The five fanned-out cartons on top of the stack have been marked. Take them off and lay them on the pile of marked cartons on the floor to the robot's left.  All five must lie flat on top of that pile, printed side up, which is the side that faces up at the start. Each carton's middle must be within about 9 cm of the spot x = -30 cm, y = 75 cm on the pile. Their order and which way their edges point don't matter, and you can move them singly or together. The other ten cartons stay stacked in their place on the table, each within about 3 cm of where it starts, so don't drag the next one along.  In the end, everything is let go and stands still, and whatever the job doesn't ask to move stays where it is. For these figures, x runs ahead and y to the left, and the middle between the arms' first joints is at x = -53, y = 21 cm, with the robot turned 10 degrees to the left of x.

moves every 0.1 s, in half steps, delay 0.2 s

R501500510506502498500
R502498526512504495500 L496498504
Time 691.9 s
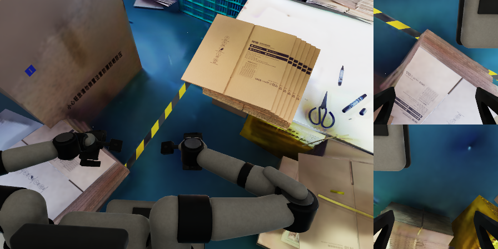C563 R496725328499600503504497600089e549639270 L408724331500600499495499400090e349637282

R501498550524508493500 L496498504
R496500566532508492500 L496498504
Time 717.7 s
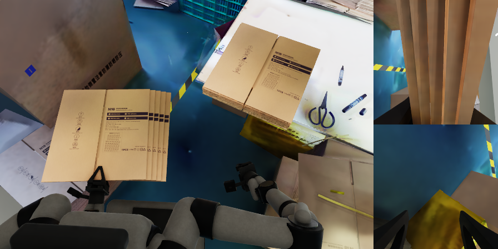C563 R548768326479582553470443576056e557655256 L403742322497501600507400501028e350687241

L472546462501492510490
L468544462505490512490
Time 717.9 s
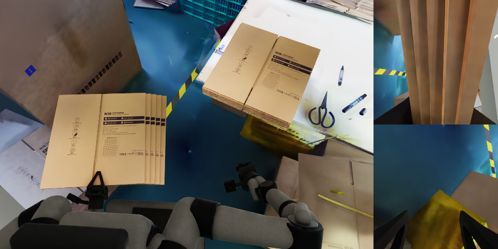C563 R548768326479582553470443576056e557655256 L401748316494503600509400504028e351689238

L463554452503488514490
L474546459496492508490
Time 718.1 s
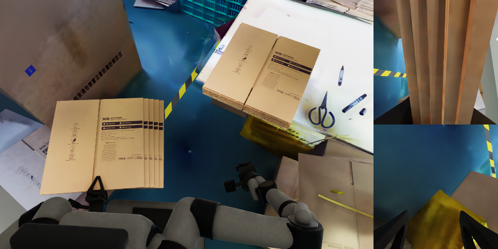C563 R548768326479582553470443576056e557655256 L398751314490500600512401501028e353691235

L470546462496490508490e525516454
L462544462503486512490e535522446
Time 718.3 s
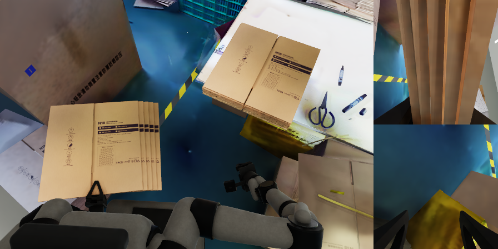C563 R548768326479582553470443576056e557655256 L397756309486503599513401504028e355692232

L462544460501484512490
L461546458492478508490
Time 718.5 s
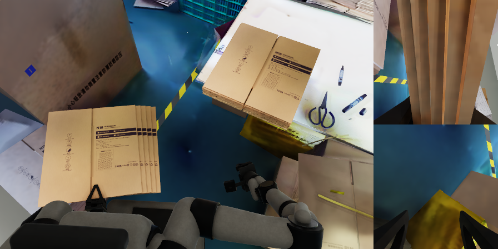C563 R548768326479582553470443576056e557655256 L394759308482499598515401502028e358694227

L448540467492472508490
L435524482495464512490e553524449
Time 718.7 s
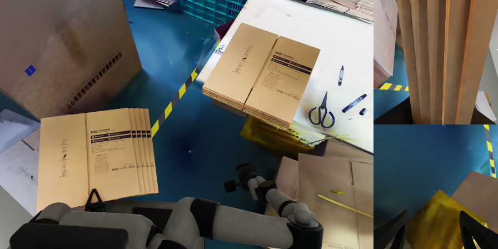C563 R548768326479582553470443576056e557655256 L392764303476503597515401507028e362697223

L433518486493462512490e559524450
L439520486490460509490
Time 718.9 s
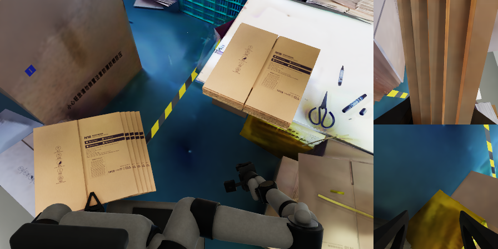C563 R548768326479582553470443576056e557655256 L387766302465503593516402509028e367699219

L441522485490460509490
L442520493495458510490e575538484
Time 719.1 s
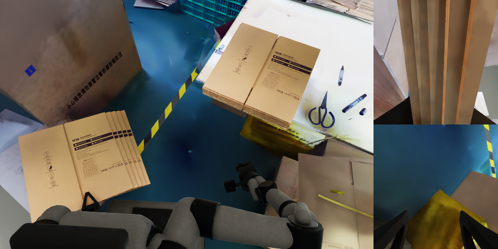C563 R548768326479582553470443576056e557655256 L382767301452505588515402514028e372702216

L442520499497458512490e588544491
L454520501501464512490
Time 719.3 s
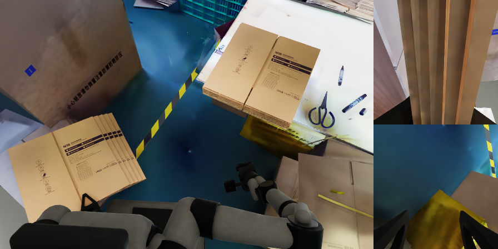C563 R548768326479582553470443576056e557655256 L378769301440507580514403519028e379705215

L462524496499470512490
L470516494499482512490
